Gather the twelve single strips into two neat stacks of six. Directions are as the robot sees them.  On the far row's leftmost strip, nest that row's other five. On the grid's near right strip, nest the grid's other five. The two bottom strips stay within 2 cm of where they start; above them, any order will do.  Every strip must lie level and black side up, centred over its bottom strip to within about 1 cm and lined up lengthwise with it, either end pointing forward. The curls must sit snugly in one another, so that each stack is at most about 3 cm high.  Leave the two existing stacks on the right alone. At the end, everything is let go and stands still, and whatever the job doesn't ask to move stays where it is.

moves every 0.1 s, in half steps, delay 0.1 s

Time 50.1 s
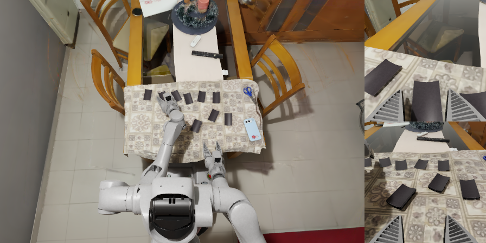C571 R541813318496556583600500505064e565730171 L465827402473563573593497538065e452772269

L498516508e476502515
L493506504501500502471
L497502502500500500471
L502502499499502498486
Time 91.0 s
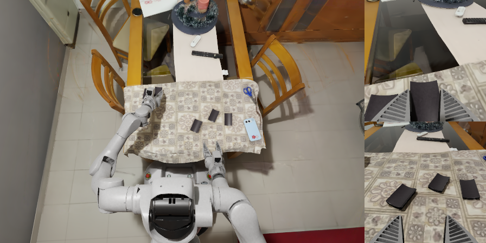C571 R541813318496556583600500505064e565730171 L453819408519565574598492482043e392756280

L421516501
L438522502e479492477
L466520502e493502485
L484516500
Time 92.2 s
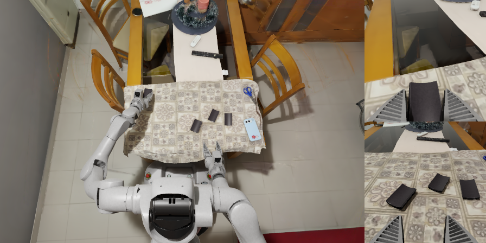C571 R541813318496556583600500505064e565730171 L438824409519565574598493481055e385752275

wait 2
L500484500500500500510
L499468498500500500510
L497440483500500500506
L495426468
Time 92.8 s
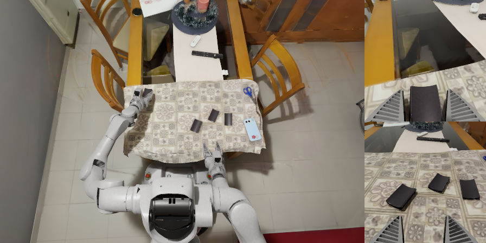C571 R541813318496556583600500505064e565730171 L438819409519565574598493481064e384751274

L494444452
L494466440
L496488447
L497498457e494508466
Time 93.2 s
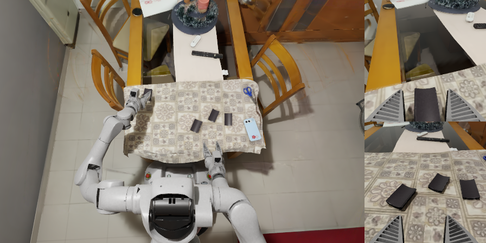C571 R541813318496556583600500505064e565730171 L436807401519564575598493481064e380750269

L499504475e499508479
L503506486
L501504495
L501502497
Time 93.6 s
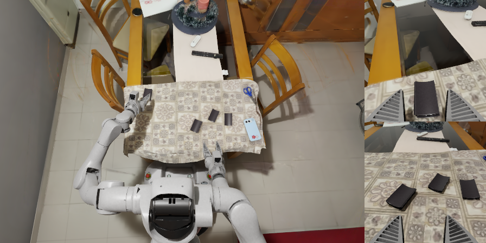C571 R541813318496556583600500505064e565730171 L435807397519565574598493481064e379750265

hold
hold
hold
hold
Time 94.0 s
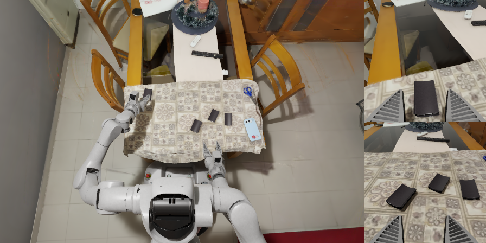C571 R541813318496556583600500505064e565730171 L435807397519565574598493481064e379750265

hold
hold
hold
hold
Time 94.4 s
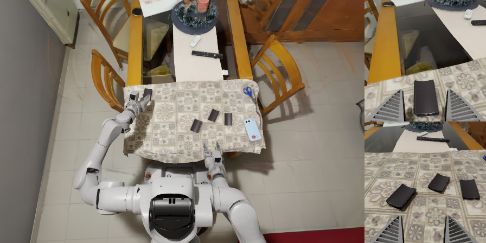C571 R541813318496556583600500505064e565730171 L435807397519565574598493481064e379750265

hold
hold
hold
hold
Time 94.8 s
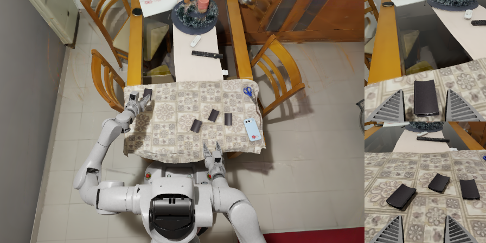C571 R541813318496556583600500505064e565730171 L435807397519565574598493481064e379750265

done
